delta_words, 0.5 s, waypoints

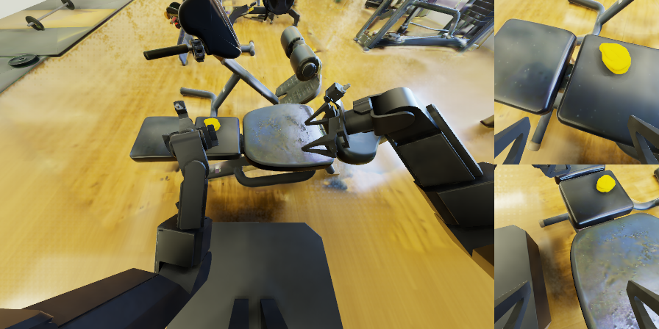R 172 297 268, -72 66 21, 29 0 96, 99. L -184 367 314, -30 66 69, 93 6 35, 99. Base. Camera 479, 0 87 50, 100 0 0

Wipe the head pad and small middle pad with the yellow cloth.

R right 0 tipaway 0 L right 0 tipaway 0 B524492500
